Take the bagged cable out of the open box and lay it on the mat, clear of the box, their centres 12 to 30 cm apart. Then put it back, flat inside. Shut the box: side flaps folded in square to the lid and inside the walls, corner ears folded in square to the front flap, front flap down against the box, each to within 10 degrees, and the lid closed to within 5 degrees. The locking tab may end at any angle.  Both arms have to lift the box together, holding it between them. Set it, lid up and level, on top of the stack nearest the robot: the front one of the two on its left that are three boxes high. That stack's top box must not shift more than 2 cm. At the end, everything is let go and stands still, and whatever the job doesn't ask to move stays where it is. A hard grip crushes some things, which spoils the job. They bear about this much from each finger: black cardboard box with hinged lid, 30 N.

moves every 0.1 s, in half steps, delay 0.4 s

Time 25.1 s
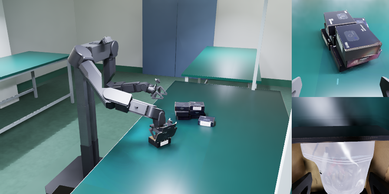C519 R516702619503600492559492420072e442626620 L534673741588535467465500406098e426672794

R483496581501484497500
R482498584501484497500 L515496499504516505494
R481500588504482499500 L530494500508530510494
R482502590504482499500 L551480515514532503489
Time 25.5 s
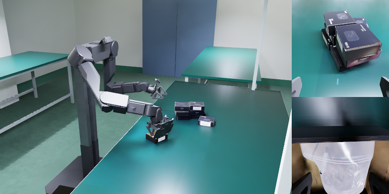C519 R512702633503600493566492425072e438632620 L534673741588535467465500406098e426672795

R484502595502482499500e507508514 L553484517513532506489
R481504603502478499500e514506516 L548496514512532510489
R479502593500476500500 L546498515512528510489
R490498566501486497500 L535500515510516505489
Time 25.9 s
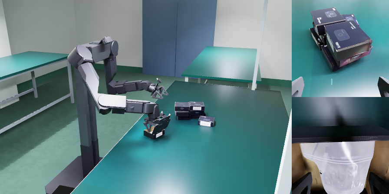C519 R509702645505600493571492430072e435637622 L536672739580539454451499413091e433670800

R490502559502488499500 L527502509508516505489
R483506558501490502500e516496509 L520506501507520508489
R484506559501488502500e520492508 L532500512508514505489
R486502550498484501500 L528496513506512504489
